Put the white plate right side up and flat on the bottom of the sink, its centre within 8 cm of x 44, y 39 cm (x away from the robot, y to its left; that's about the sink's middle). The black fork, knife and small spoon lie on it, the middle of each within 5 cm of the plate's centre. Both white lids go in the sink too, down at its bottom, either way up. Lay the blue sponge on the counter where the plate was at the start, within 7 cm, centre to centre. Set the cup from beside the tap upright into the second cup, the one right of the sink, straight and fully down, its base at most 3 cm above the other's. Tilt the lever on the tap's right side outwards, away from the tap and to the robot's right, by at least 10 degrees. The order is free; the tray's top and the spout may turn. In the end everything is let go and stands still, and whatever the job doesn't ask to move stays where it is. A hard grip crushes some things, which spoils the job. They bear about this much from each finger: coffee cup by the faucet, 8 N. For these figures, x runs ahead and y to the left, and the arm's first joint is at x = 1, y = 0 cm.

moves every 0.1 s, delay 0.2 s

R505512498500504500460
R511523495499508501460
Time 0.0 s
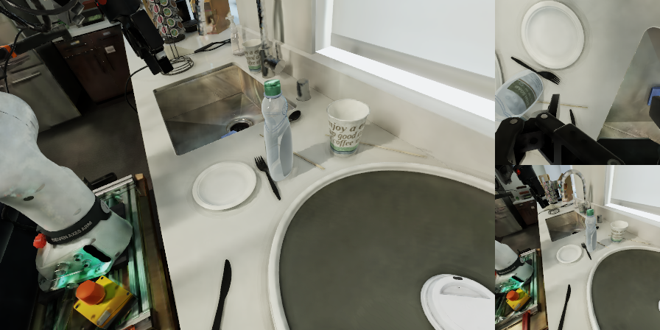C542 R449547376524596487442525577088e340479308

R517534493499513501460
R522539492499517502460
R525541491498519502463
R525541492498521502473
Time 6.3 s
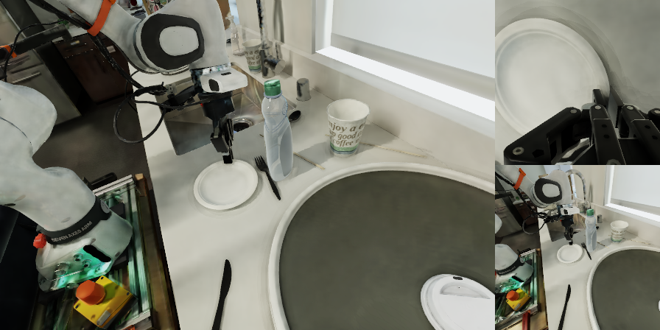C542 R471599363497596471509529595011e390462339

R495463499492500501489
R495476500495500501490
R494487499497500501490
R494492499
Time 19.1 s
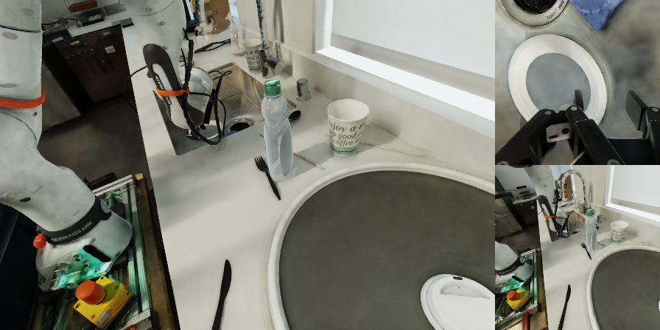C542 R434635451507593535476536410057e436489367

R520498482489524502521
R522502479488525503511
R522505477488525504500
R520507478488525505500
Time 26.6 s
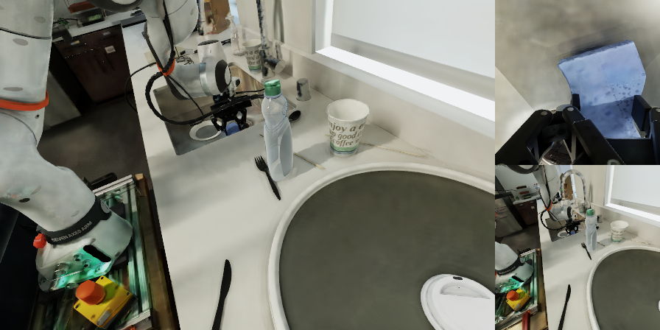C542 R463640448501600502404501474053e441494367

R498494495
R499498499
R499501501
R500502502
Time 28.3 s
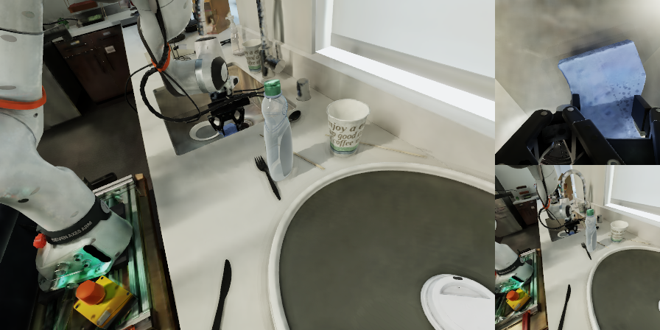C542 R461638445500600499404500472053e439491365

hold
hold
hold
hold
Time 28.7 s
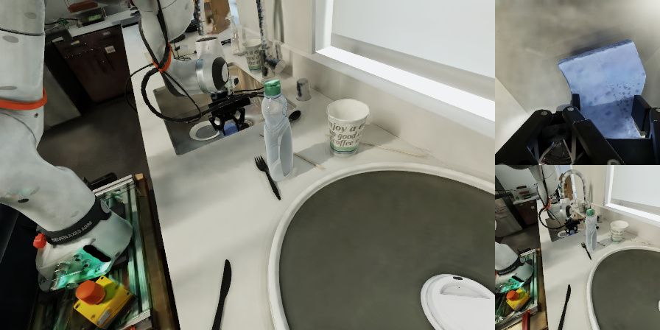C542 R462638445500600499404499472053e439491365

R499486494500505500490
R497474488500509500490
R496461482500514500490
R494452474500517499490
R492448466499519499490
R490448460498520498490
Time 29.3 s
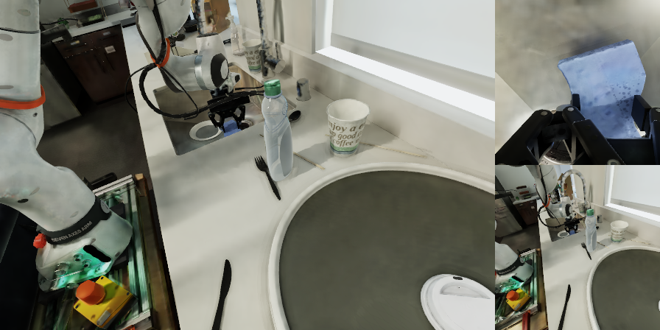C542 R462632445498600502402499482052e437488362

R489450456497520498490
R489452454496520498490
R490454452496520499490
R491456451496520498490
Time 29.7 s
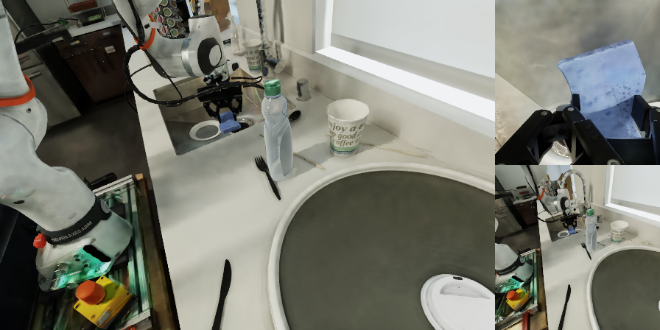C542 R462620440498600503400498497052e429479356

R493458448497520498490
R494461446496520498490
R495464443496519498490
R497467442496518497490
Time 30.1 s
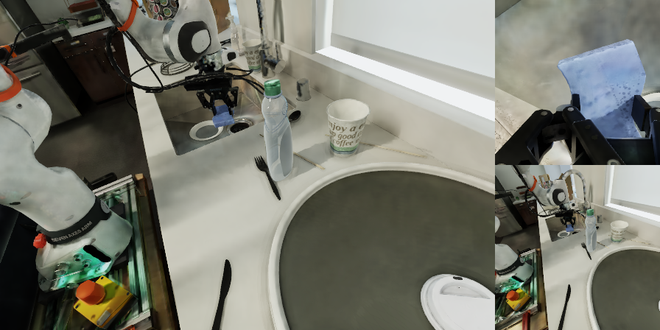C542 R461607430497600503402497520052e415469350

R498471440496518497490
R498474438496518497490
R499479436496518498490
R500482435496518498490
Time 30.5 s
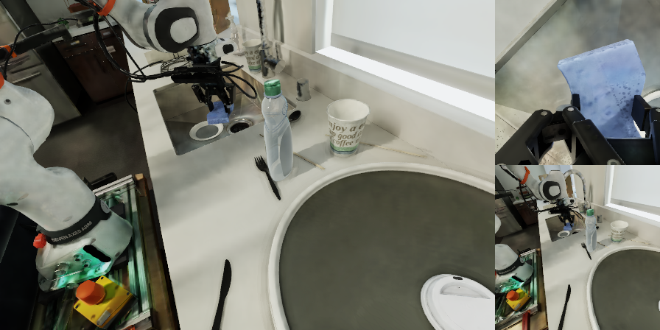C542 R462599420498600503407497536052e401464346

R500486434496518498490
R500489435497518498490
R499493435497518499490
R498495435497518499490
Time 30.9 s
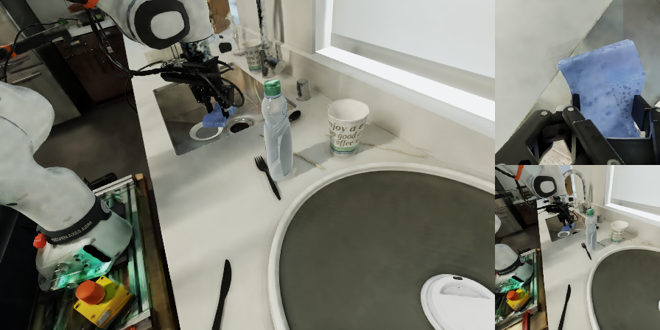C542 R464593405499600502416498554052e387462343

R497498435497519499490
R497500436497519499490
R496502437497520499490
R495503438497521500490
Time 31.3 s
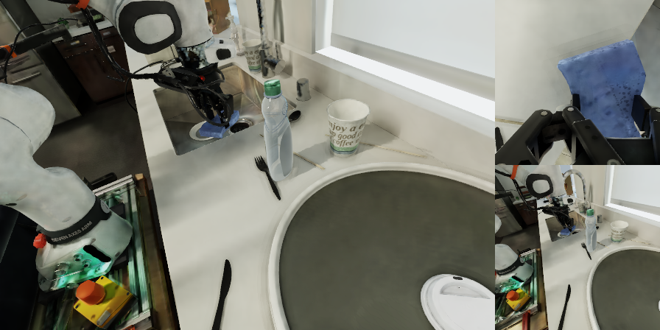C542 R465592391499600502425498566052e380462340

R494504439497521500490
R494505440498521500490
R494506440498522500490
R494506441498522500490
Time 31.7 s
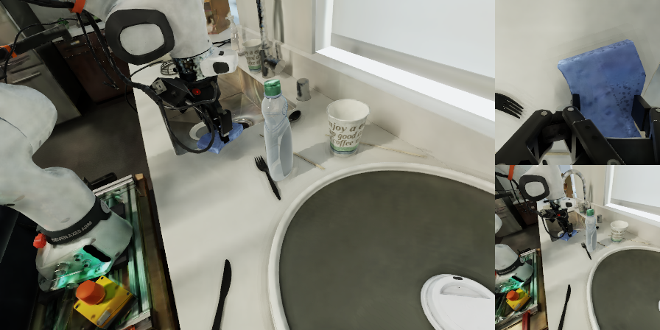C542 R466593376500600502437498578052e374463339

R494507441498522499490
R495507443497521499490
R495506457497516499490
R496506460497515499490
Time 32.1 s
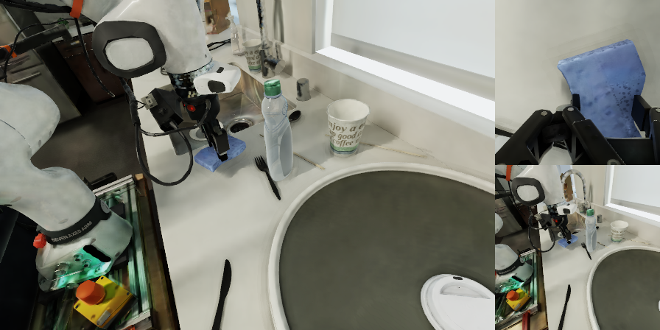C542 R467595362499600502453498588052e372463339

R496507463497514498490
R497507463497514498490
R496507469497511499490
R495510476497508499490
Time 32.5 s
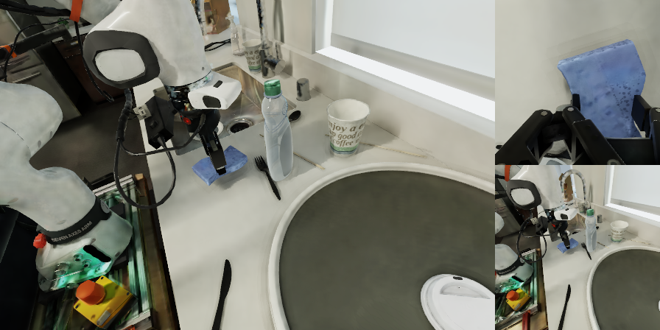C542 R467596353499600502464497593052e371463339

R495513483497505499490
R495516486497504499490
R495517487497503499490
R496515488497503500490
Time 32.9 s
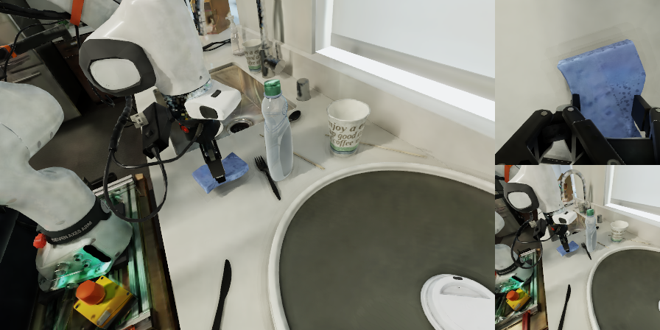C542 R467597349499600503469497595052e372463339

R496514489497503500490
R497513490497503500490
R497514490497503500490
R496514490497503500490
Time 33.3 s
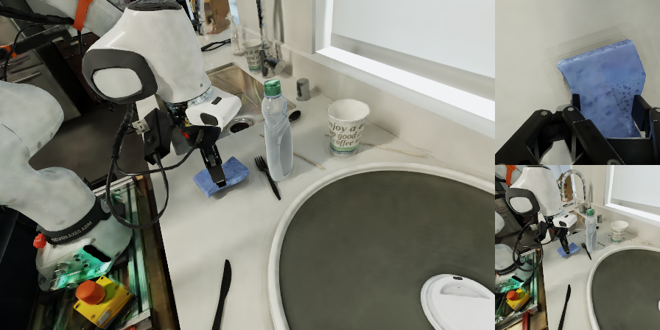C542 R467600348500600503470497595052e374463339

R496512489497503500490
R496510489497503500490
R496508489497503500535
R496506489496502500535
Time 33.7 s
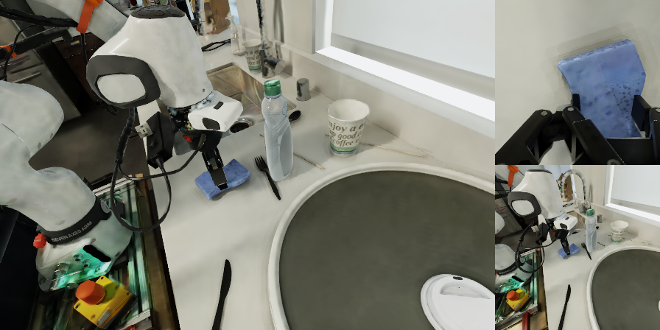C542 R467602349499600503470497595052e377462339

R496506490496502499535e499501508
R496505490496502499527
R496505491497502500518
R496503493498502500508
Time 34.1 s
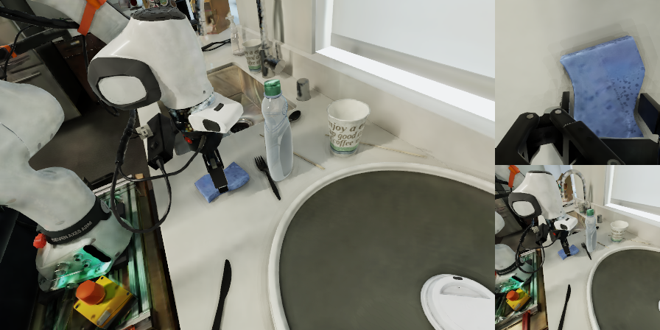C542 R467603348500600501471499596079e377462340

R498501496
hold
hold
hold
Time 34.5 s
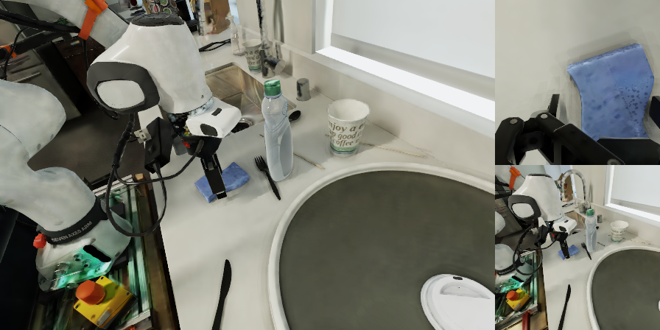C542 R466604346500600500472500596088e378462341

hold
hold
hold
hold
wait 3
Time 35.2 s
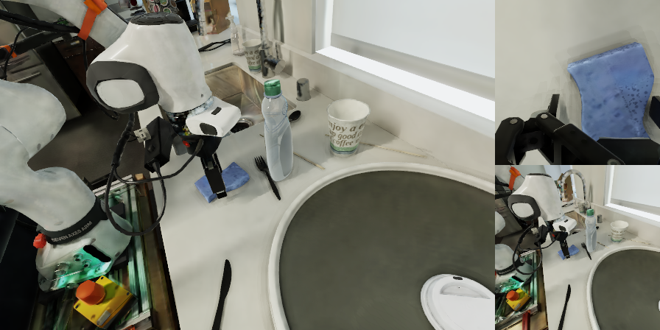C542 R466604346500600500472500596088e377462341

R500486500500500500460
R500472500501500500460
R508470494501495499460
R517472489502490498460
R520480488503482497461
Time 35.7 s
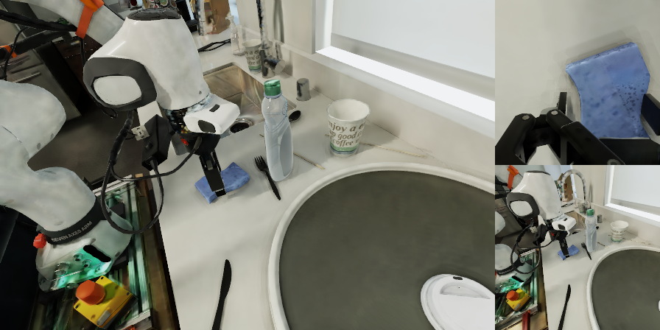C542 R466601345501600499473501596070e374463341

R519488489504477497471
R518492491505474497482
R519494493505472496492
R521495495506471496500
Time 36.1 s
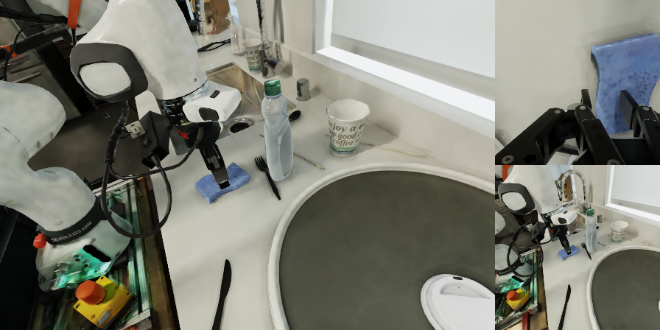C542 R471595341505600500459502591030e370464340

R522497497506471495500
R524498497507471496500
R525499498507471496500
R526500498508471496500
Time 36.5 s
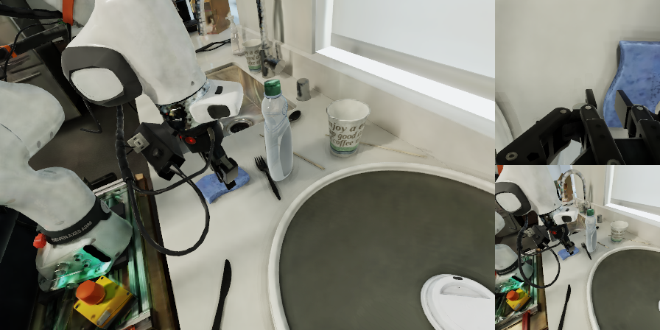C542 R475593337510599506434502575026e371463336

R526501499508471496500
R527501499509471497500
R527502499509471497500
R528503499509472498500
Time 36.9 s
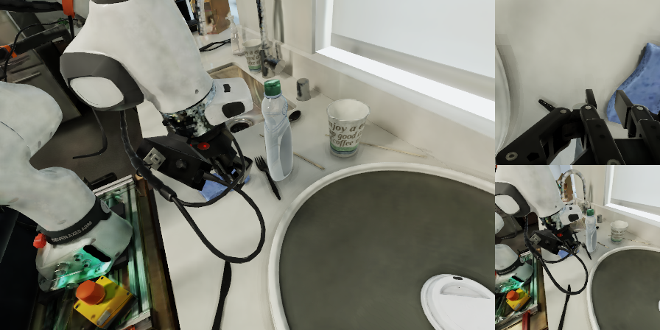C542 R480592335511598514416502554026e376462332

R527503500509472499500
R527504501510471500500
R527504502510471500500
R528505502510471501500
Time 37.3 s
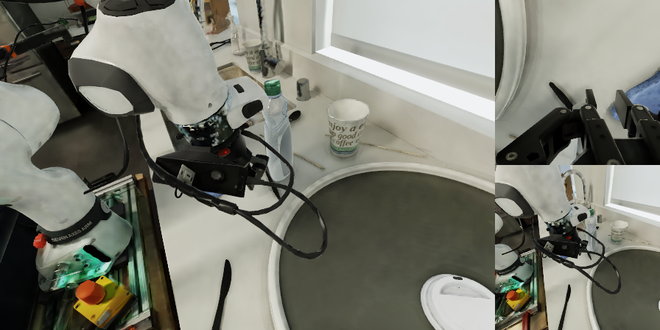C542 R484592333510597521406502533026e382461329

R528506503510471501500
R523506503508479501500
R523507504508481501500
R520507505507482501500
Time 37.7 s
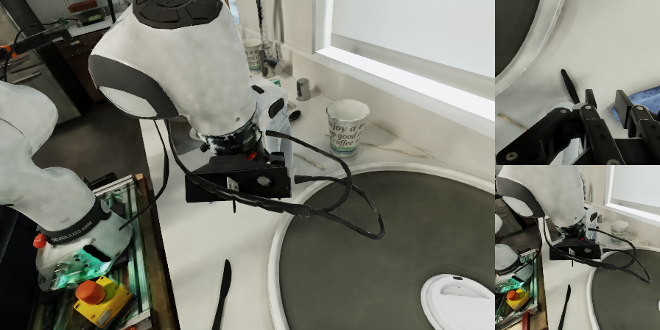C542 R489592333503595530400501508026e391461327

R520506506507482501500
R517505505506486501500
R517506506506487502500
R516506506507487502500
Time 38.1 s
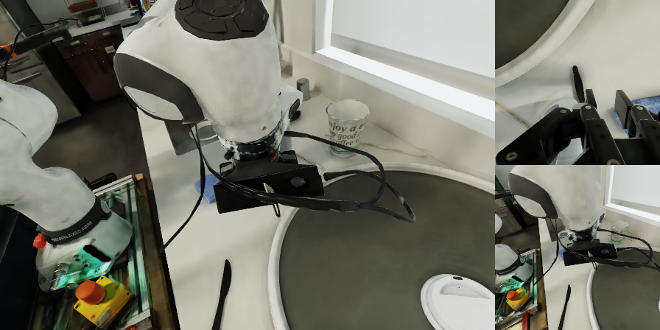C542 R493593333497594533401500490026e399462327

R516506507507485502500
R517506506507485501500
R515506505506489501500
R513505504505493501500
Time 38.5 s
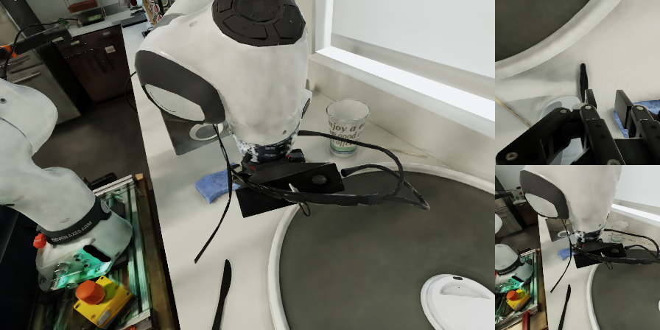C542 R495594334492593535402499480026e404463327

R510504504505496501500
R508502504504497500500
R507501504504498500500
R507501504504498500500
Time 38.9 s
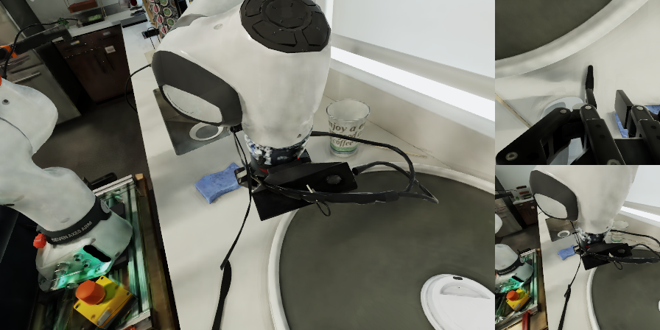C542 R497595334489593536403499474026e408464328

R506501503503498500500
R505502502
R503502501
hold
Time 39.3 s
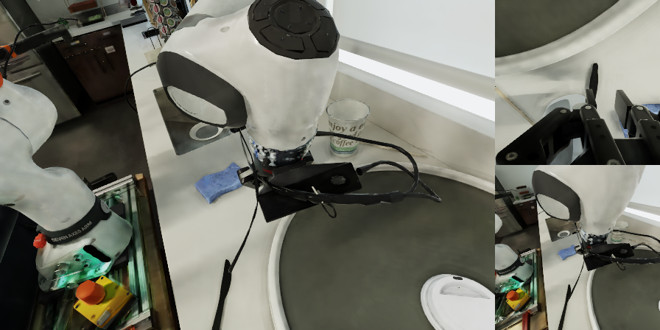C542 R498595335489592538404500472026e409465328

hold
hold
R499498500
R499498500
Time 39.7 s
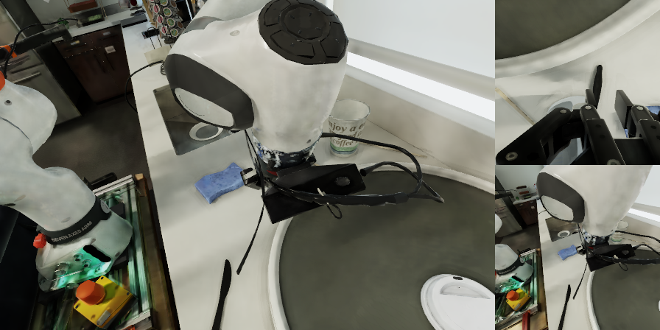C542 R499596335488591539404500472026e411465328

R499498500
R498498500
R498498500
R498498500
R498498500
R498499500
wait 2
R498501500
R498501500
R498501500
R498504500
R498506501
R499509501
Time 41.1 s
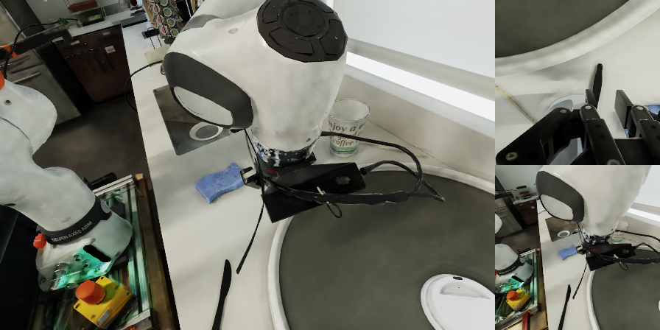C542 R498595335488591539404500472026e411465328

R500511501
R502512501
R504514501
R506514501
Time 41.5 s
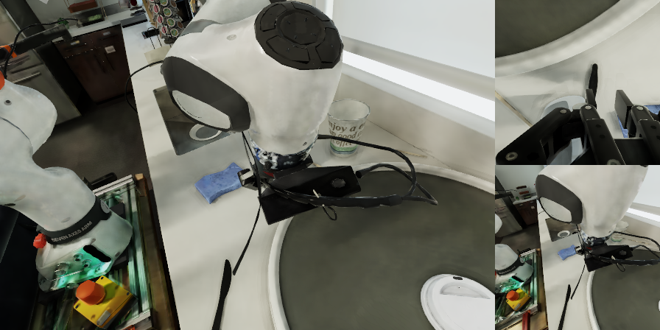C542 R497597335487591539404499472026e411465328

R507516501
R507517501
R507518501
R507518501
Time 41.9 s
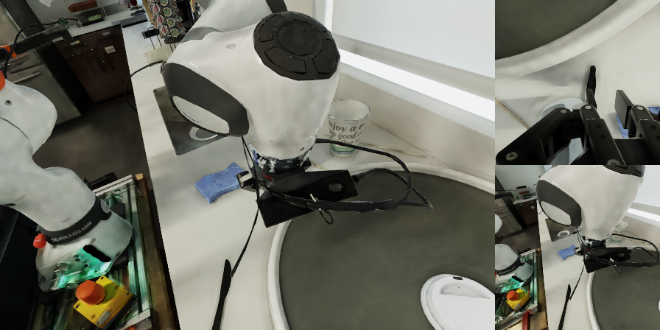C542 R496598336487591540404498472026e411465328

R507517501
R507516501
R507515500
R507515500
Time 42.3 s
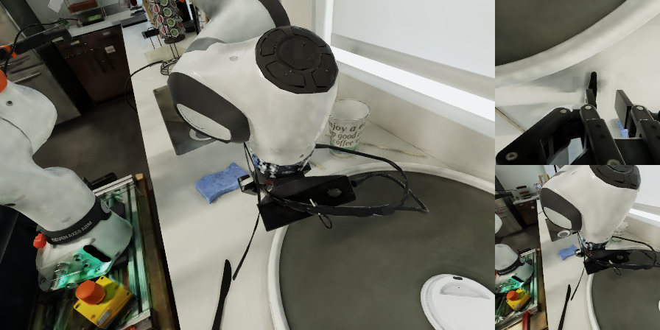C542 R496601336487591540404498472026e413466328

R507515500
R507515500
R507515500
R507515500
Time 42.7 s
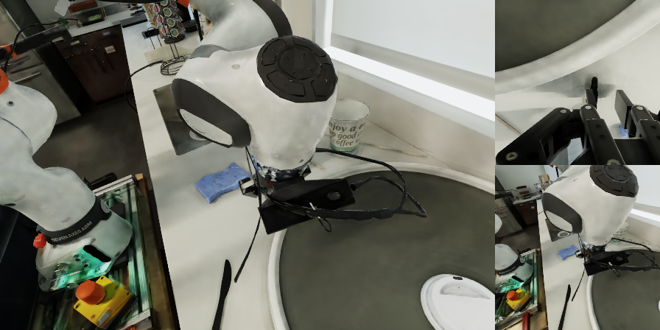C542 R496603336487591540404498472026e415466328

R507517500
R506518500
R506519500
R506519499
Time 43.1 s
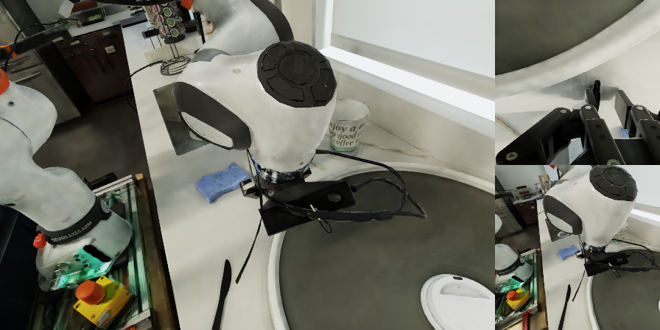C542 R497604336488591540404499472026e415467329

R505521499
R505523499
R505523499498500499474
R504523498498500500474
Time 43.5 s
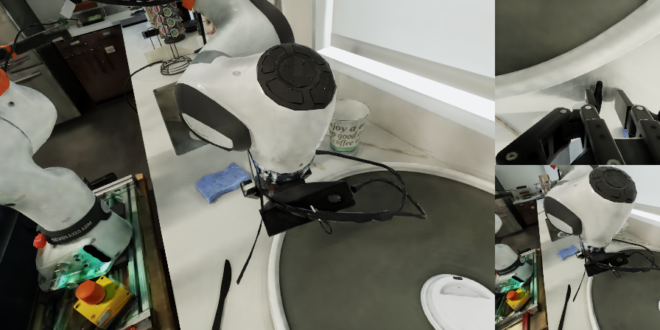C542 R497604336488591540404500472026e416467329

R500500500500500500476
R500500500500500500486
R500500500500500500491
R500500500500500500491
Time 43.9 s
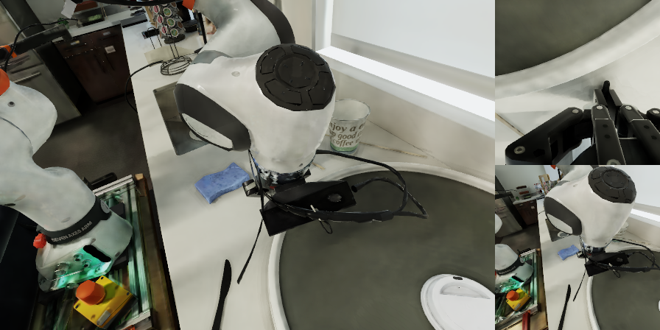C542 R497604337489591541404501473009e415467329

R497493499499500500491
R493486498
R490477497
R487471495498500500491
R487465495
R486462495
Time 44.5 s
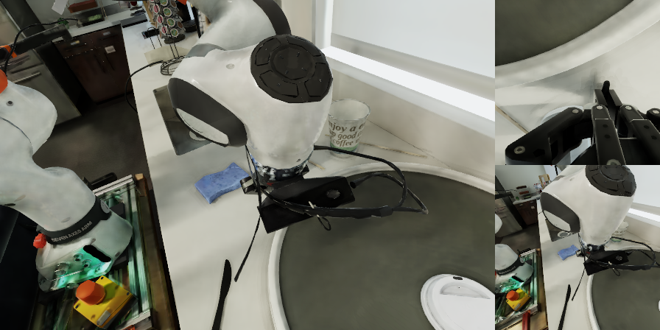C542 R496601337489590541404501472009e412466328

R489472495
R492483495
R494494495
R495501495497501502491
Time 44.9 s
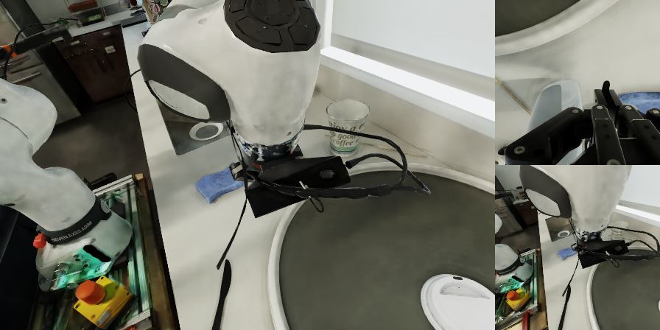C542 R494591336490591541404502472009e404463327

R497503495497500502491
R499502496
R501500498
hold
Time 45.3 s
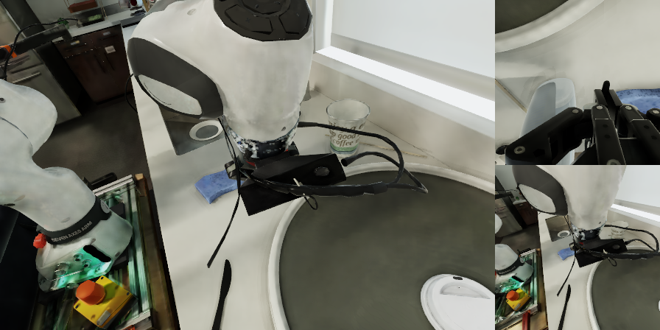C542 R492590335489591540404501472009e402463327

hold
R502500501
R502499501
R502499500
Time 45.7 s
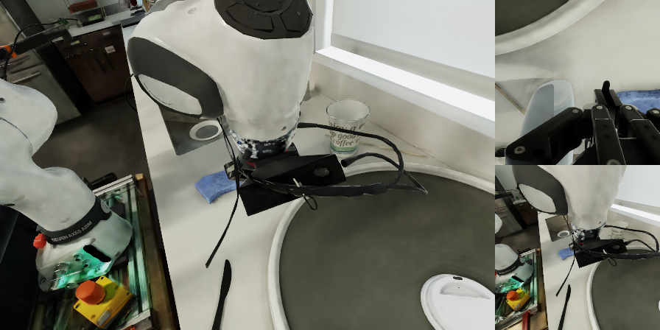C542 R492590335489591539404500472009e402463327

R502499499
R502499499
R502499499
R502500500
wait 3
R486499500
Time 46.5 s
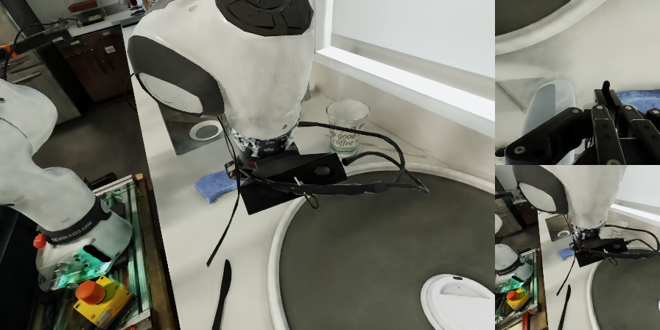C542 R492590335489592539404500472009e401463327

R472498499
R458496503
R448494507
R445492516
R445491522
R449492529
